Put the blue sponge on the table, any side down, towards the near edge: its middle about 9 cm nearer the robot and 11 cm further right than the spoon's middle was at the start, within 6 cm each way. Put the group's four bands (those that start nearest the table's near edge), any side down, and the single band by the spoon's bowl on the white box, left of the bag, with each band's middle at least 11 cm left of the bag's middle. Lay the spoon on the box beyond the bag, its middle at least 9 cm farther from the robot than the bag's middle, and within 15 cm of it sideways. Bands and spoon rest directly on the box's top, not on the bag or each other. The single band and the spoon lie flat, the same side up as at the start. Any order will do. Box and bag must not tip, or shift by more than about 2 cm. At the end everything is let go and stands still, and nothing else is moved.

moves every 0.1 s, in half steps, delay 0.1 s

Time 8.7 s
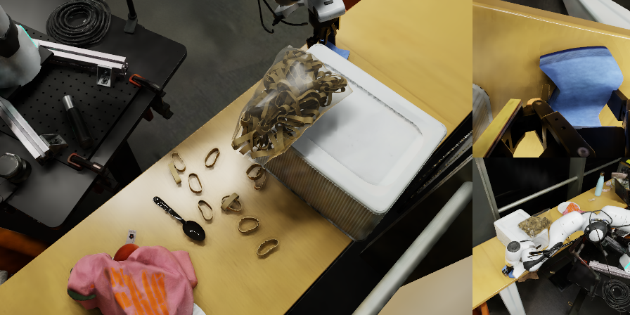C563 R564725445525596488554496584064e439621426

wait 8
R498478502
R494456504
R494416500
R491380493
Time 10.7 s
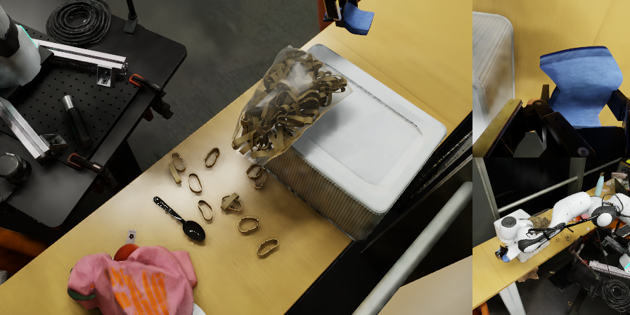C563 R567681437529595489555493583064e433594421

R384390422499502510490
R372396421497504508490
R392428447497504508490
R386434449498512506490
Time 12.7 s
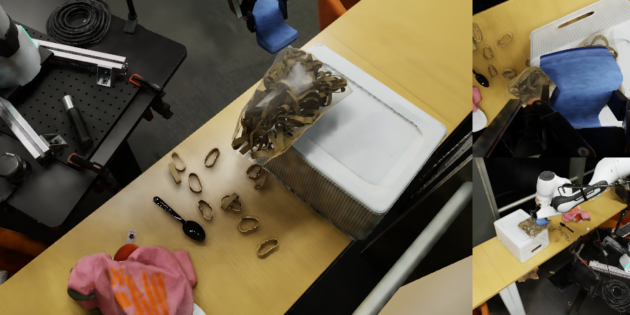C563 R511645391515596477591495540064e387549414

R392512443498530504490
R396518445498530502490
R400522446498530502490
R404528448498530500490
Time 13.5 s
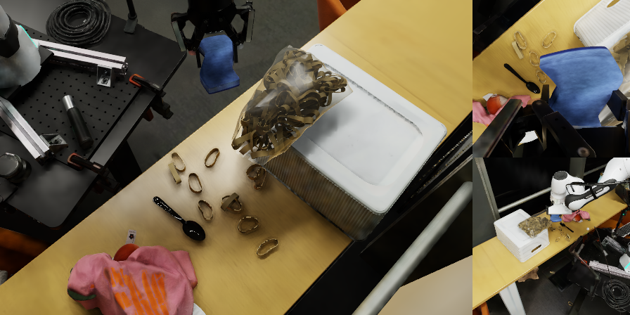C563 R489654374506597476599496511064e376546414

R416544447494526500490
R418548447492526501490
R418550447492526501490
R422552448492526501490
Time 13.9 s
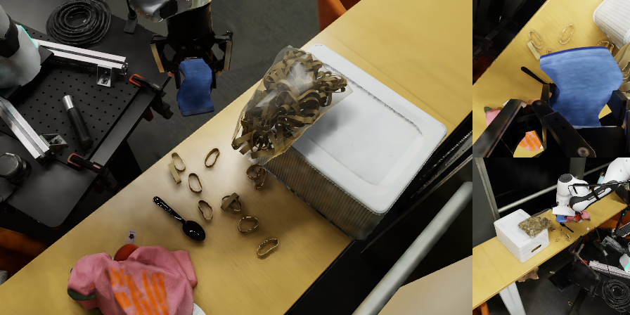C563 R479662366503597475600496497064e375546413

R424556448494526502490
R428558450494528502490
R432562450494526502490
R434566451494526502490
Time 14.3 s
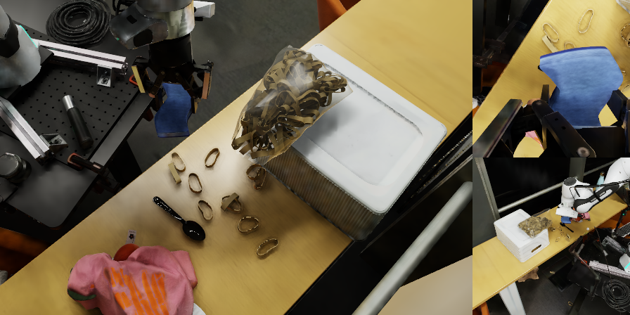C563 R469670358499597475598496482064e375546411

R436570451494526502490
R438572453494526502490
R438572453496526502490
R440574453496526502490
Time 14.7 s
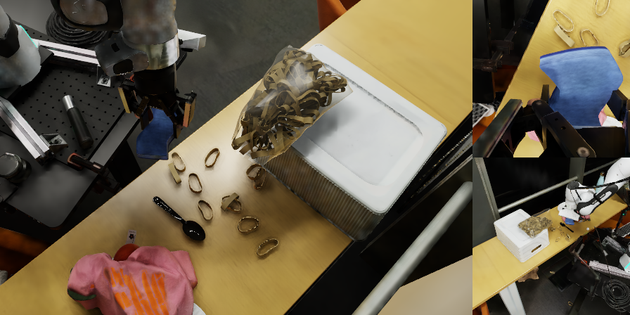C563 R461680351495597475595496468064e378547408

R440572453496526502490
R442574453496526502490
R441574455496526502490
R443574455496524504490
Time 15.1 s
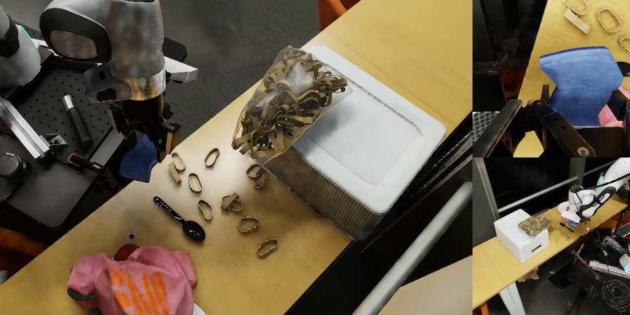C563 R453690344492596475589496454064e382549403

R443576457498524504490
R443576457498524502490
R447574458498524502490
R447576456498524502490
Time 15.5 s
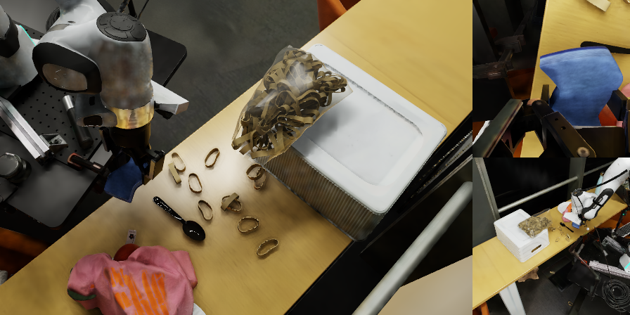C563 R444700337488596477582497442064e387553397

R451578456498524502490
R461566461496518502490
R469564463496510502490
R475558468
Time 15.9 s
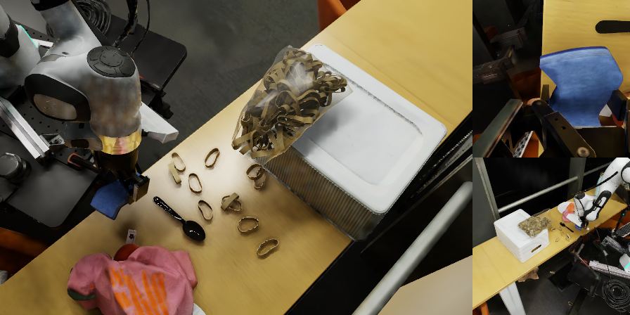C563 R437710331485596478575496433064e391557391

R476554472
R480550476
R485544481
R491536485
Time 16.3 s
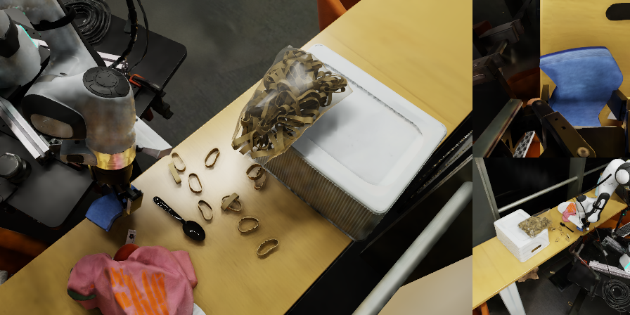C563 R433717328484596477574496433064e395560387

R493530489
R495524492
R496524494
R496524494
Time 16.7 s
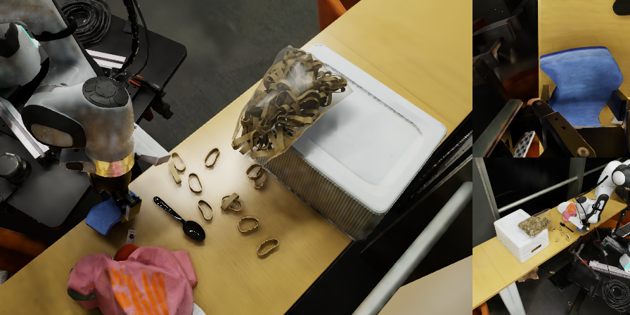C563 R433720326484596477574496433064e398563385

R496524496
R498522496
R498518498
R500512500
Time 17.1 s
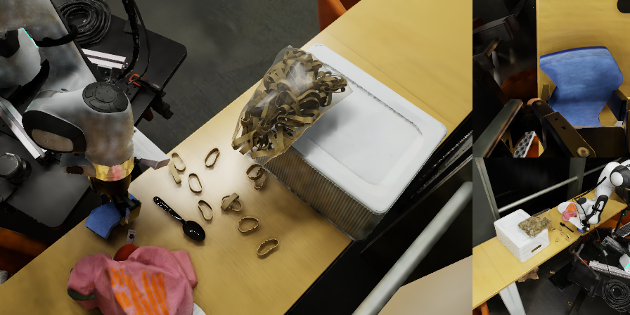C563 R432722326484596477574496433064e399564384

R500508502
R500506502
R500506502
R500506502
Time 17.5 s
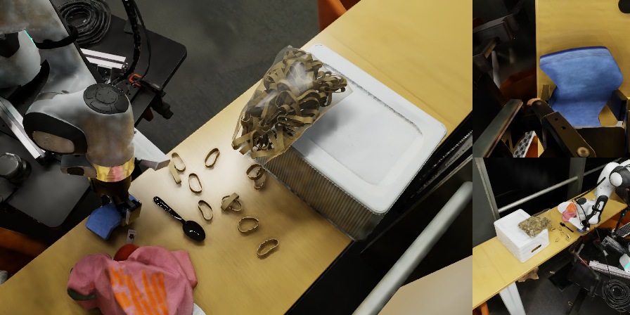C563 R432723326484596477574496433064e399565384

R500506502500498500518
R502504500502500500518
R502502502502500500518
R502500500502500500511
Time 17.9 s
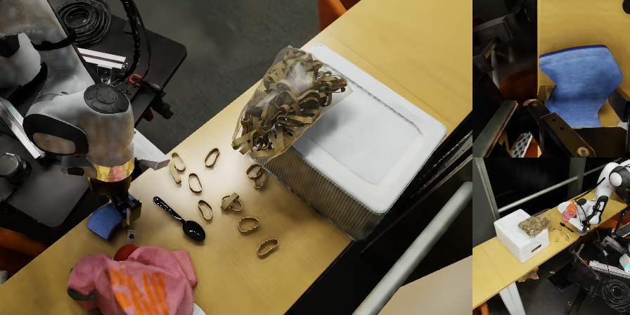C563 R432724326484596477574496433079e399565383

hold
hold
hold
hold
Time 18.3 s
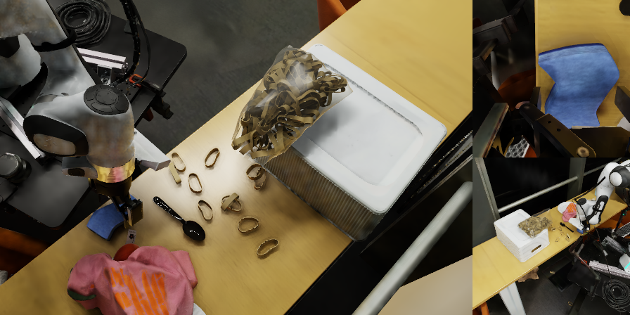C563 R432724326485596477574496433082e399565383

hold
hold
hold
hold
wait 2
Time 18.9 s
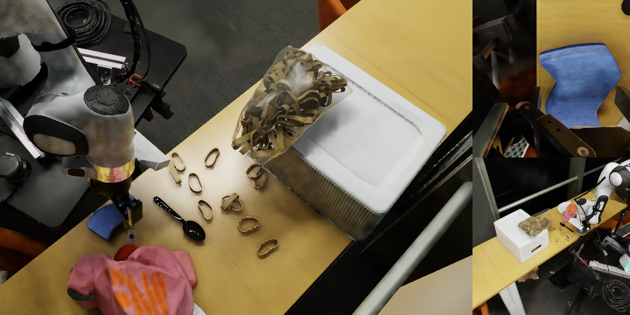C563 R432724325484596477575497434082e399565383

hold
hold
R505478506
R509458513
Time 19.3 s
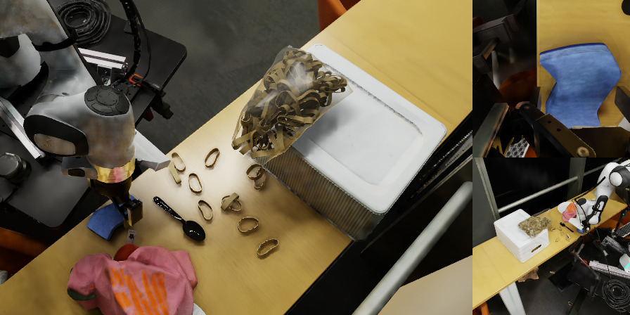C563 R432724326484596478575497433082e398565383

R524442522498486500500
R538432529496472500500
R547436540496460500493
R550446548496454502493
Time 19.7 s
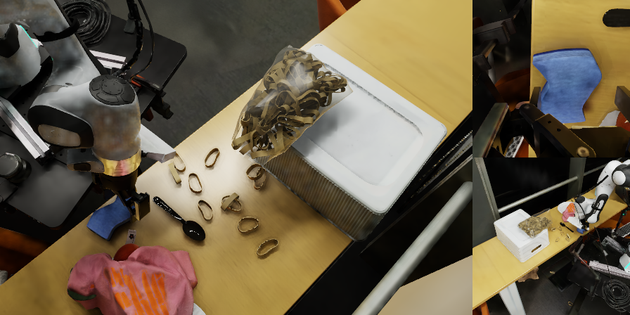C563 R439717327487596475581496441079e397562386

R554458553496450504488
R556468553496448504492
R558476549496446504487
R560482547496446504493
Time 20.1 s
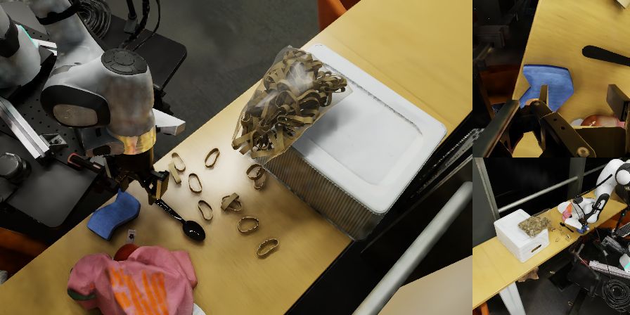C563 R449712334492596472593497464065e396559390

R565486543494446504487
R571488540494446502493
R577492538494446500491
R581496537496444500500
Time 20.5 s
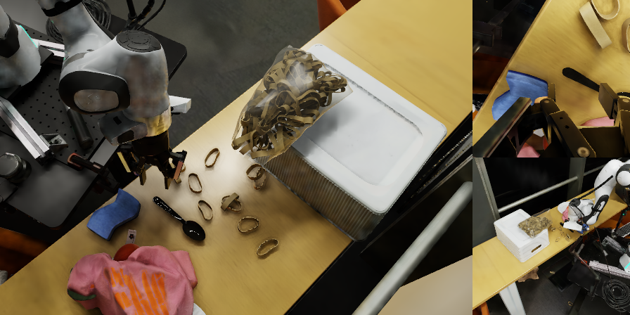C563 R458710340498595469599499489052e397559392

R579504534496446500500
R576512530496450498500
R562516523498460498500
R553522518498464498500
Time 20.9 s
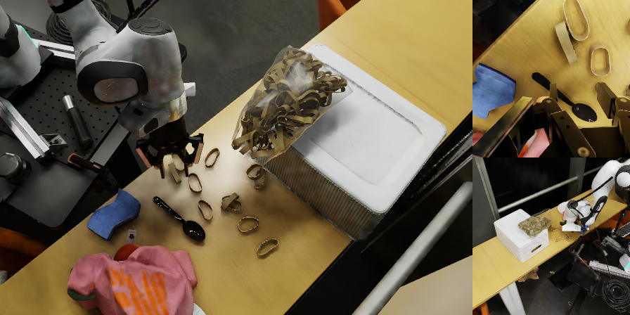C563 R468710345505594467599500513048e400560393

R545524514498468498500
R541526511498472498500
R535524511498476498500
R531520509498480498500
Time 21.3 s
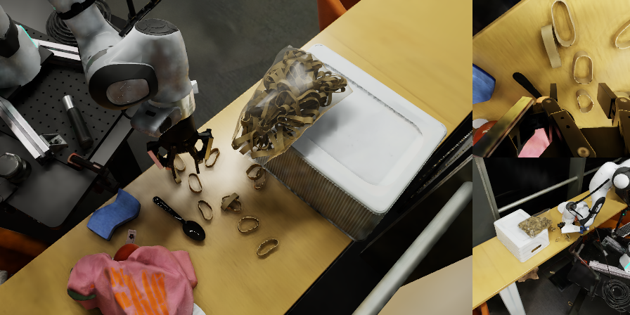C563 R473712346508594468597501525048e402563392

R526520506500482498500
R520522504500484498500
R516524501500482496500
R514524499500484496500
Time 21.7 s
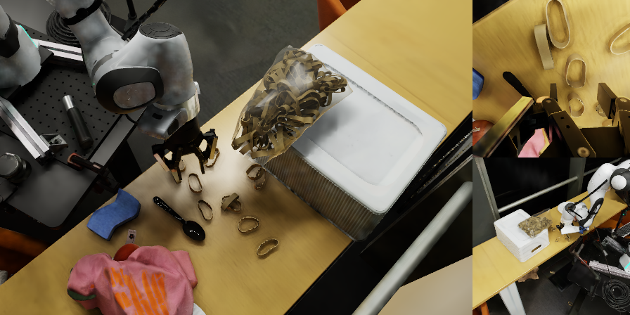C563 R475714346509594468595501531048e404564392

R510520499500486496500
R510514499500490496500
R510510503498492496500
R508506503498494496500
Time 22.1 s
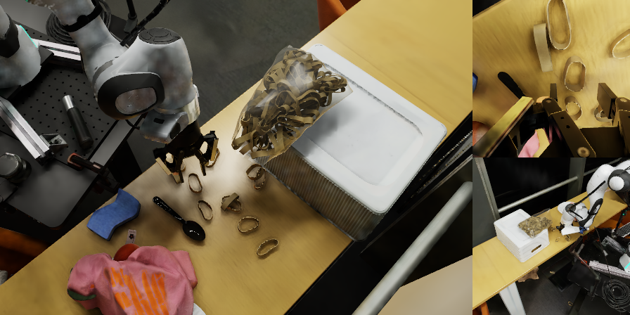C563 R476716346511594468594501535048e406566391

R508506505500494496500
R508506505
R506506504
R504504502
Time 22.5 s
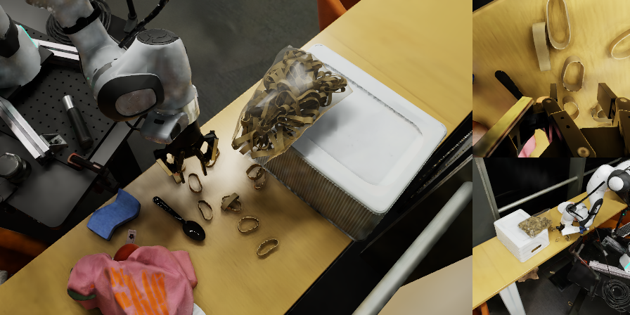C563 R476716346512594469593500537048e406566391

R504502502
hold
hold
hold
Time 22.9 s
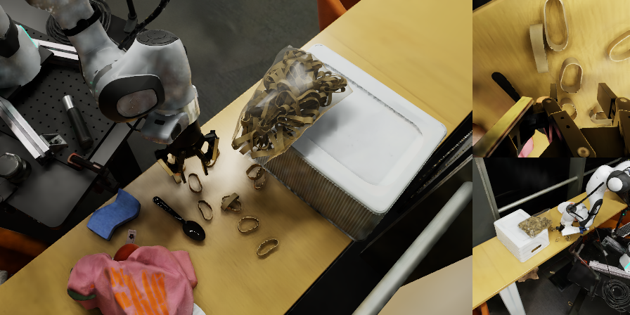C563 R477717346513594469593500538048e407567391

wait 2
R500510494
R503518488
R503518488
R505522488
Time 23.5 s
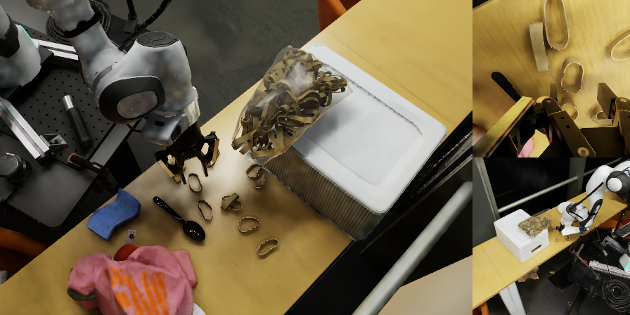C563 R477718345513594469593500537048e408568390

R507522491
R507522493
R507518493
R504518494
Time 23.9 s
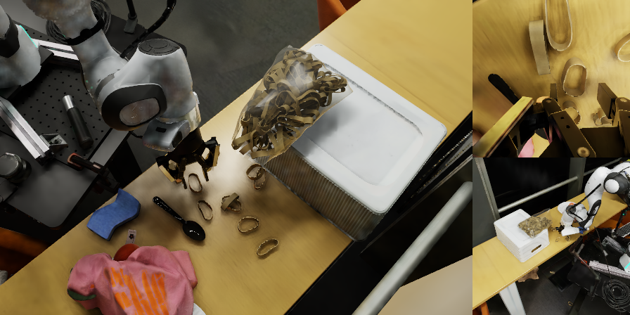C563 R477721344513594469593500537048e410570389

R502518496
R500516498
R502512500
R502506500
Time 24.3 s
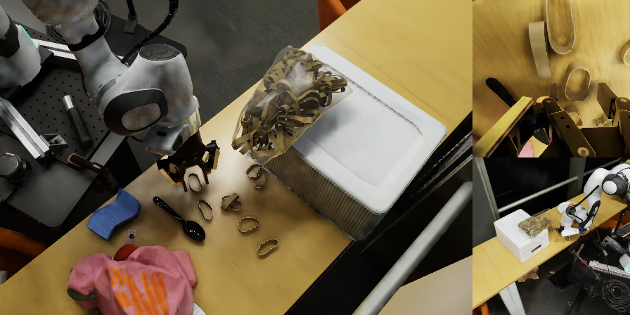C563 R477723343513594469593500537048e411571389

R504502500
hold
hold
hold
R500500500500498500460
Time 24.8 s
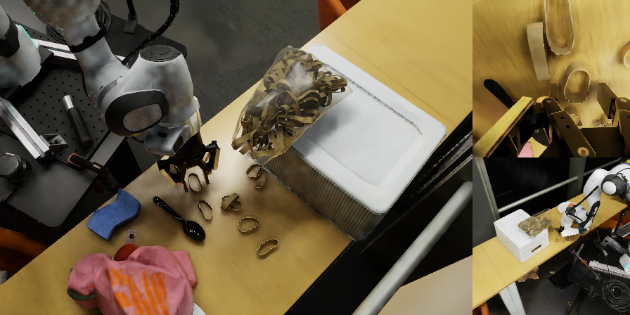C563 R477723343513594469593500537048e411572389

R500500500500498500460
R500500500500498500460
R500500500500500500465
R500500500500500500473
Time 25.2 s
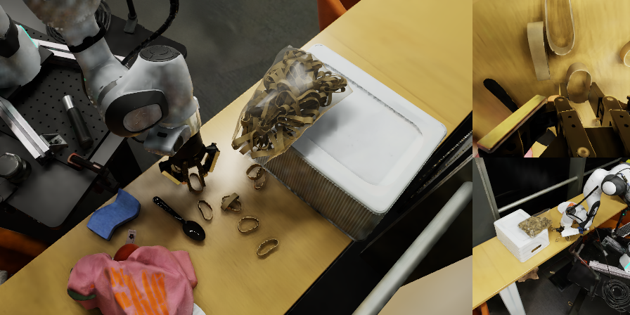C563 R477723343513594469593499538027e411572389

R500500500500500500473
R500500500500500500473
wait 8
R500480504
R497458508
R500424526496486502490
R500394544494474505490
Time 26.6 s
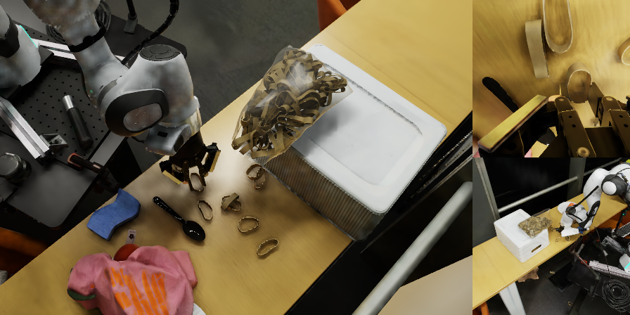C563 R479721344515594469592499539027e410570390

R495372564491462507490
R488362575491458511490
R483360581491456511490
R477364582489454513490
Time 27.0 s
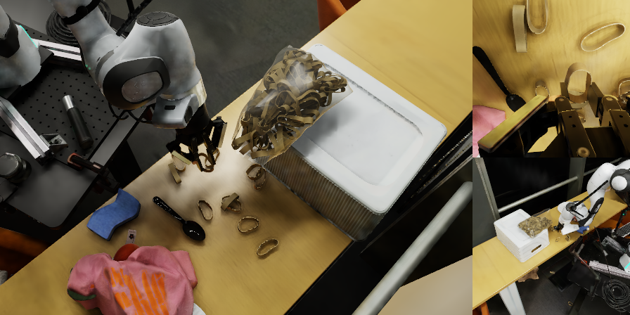C563 R485704353521593469582501558027e401561396

R475368584489454513490
R473374582489454515490
R475378582489452515490
R477380582487452515490
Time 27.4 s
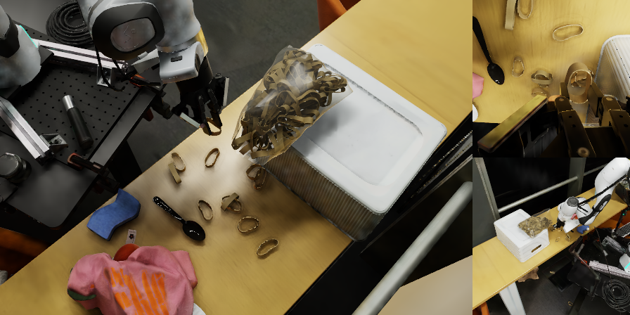C563 R489686366527592470565506576027e389552404

R483386581487452515490
R492390580487452515490
R506396577487452515490
R520402576487452515490
